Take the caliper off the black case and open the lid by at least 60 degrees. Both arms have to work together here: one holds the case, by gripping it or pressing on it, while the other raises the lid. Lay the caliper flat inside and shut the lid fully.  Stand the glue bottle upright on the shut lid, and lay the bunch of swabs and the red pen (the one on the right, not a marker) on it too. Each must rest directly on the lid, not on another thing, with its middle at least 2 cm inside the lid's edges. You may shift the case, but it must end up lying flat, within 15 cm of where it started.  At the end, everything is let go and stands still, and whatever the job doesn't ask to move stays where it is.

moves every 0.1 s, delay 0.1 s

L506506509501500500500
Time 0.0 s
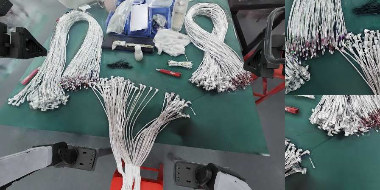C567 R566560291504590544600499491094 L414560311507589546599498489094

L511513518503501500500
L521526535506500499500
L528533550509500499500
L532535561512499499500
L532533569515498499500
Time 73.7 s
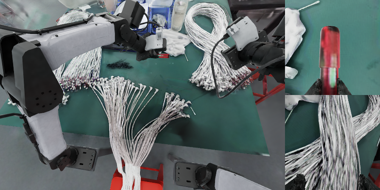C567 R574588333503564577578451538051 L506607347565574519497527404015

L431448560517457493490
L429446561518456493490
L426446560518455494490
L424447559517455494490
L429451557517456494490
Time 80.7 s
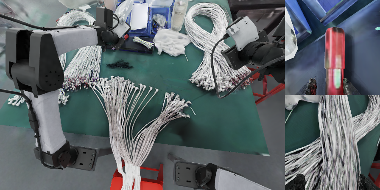C567 R574588333503564577578451538051 L459622390517571569572539442027

L508436490508501497500
L507418491512501495500
L499414480512500495500
L492421467508500496500
L484438447501500499500
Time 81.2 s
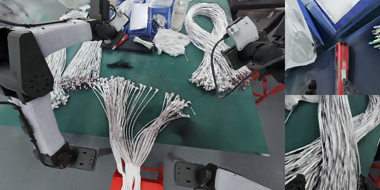C567 R574588333503564577578451538051 L460607386519566573572542444027

L479450435496500500500
L477462431493500501500
L478467434493500502500
L484475449494501501500
L488481460495501501500
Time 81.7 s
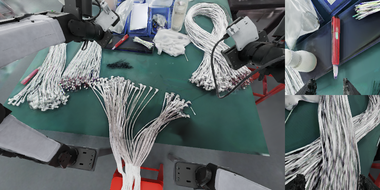C567 R574588333503564577578451538051 L453593365518570570571540442027

L493487474497501500500
L495491482
L497489487
L497486489
L498485490
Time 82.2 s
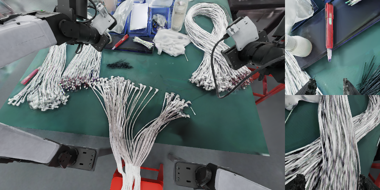C567 R574588333503564577578451538051 L451593359517573566570538440027

L498485490
L498485492
L499489496
L500496498
L500503499
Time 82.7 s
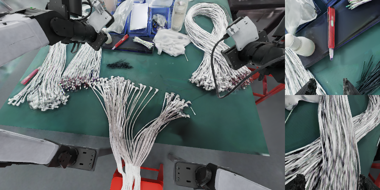C567 R574588333503564577578451538051 L451588357518571568571539441027

L500503500
L500503500
L500502501
hold
hold
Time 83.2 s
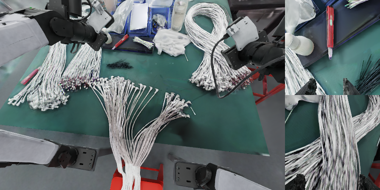C567 R574588333503564577578451538051 L451589357518572567570538440027

hold
hold
hold
hold
hold
